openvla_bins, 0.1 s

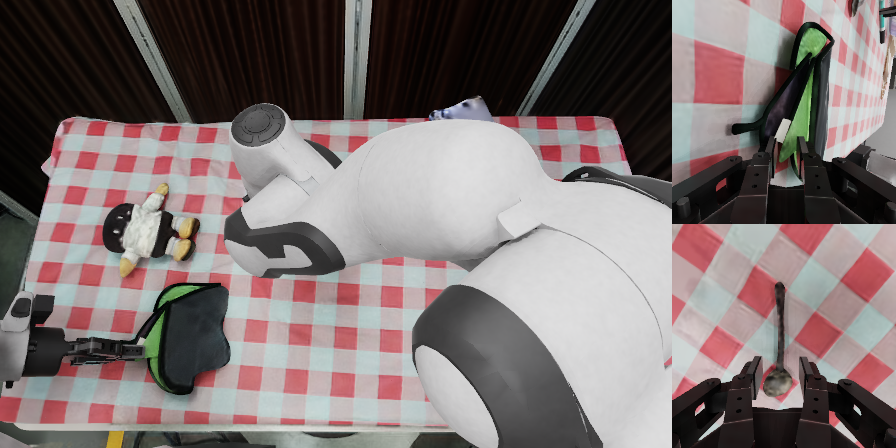R -92 3 909, 1 38 92, 53 78 -33, 34. L -351 220 843, 80 17 57, 59 -36 -72, 18. Camera 895, -1 -39 -92

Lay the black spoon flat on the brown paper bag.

128 129 129 128 128 128 101 129 129 127 127 128 128 1
